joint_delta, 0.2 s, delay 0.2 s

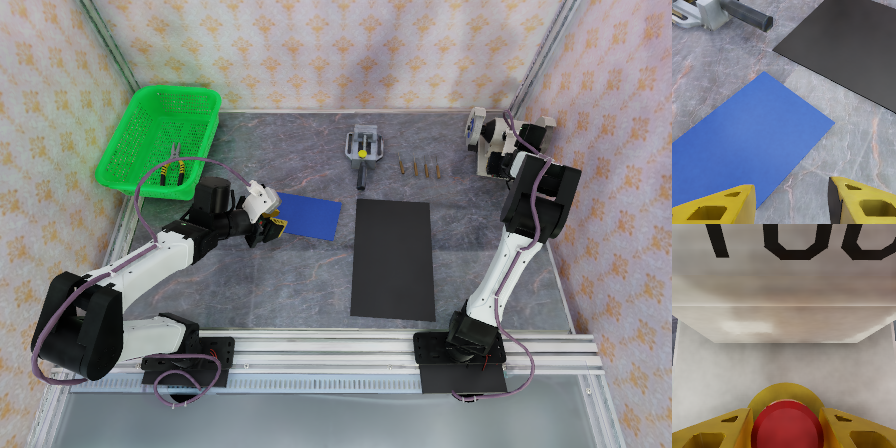R joints -24 124 81 -8 -7 -9, 499 -506 33, 61 -15 -78, -22 -97 1, 27. L joints -18 71 34 -2 32 23, 277 101 140, 41 -73 -54, -87 -50 1, 30. Camera -187 -30 928, 49 0 -87, -2 -100 -1

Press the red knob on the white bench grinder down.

R499498494510498501524 L500500500500500500501
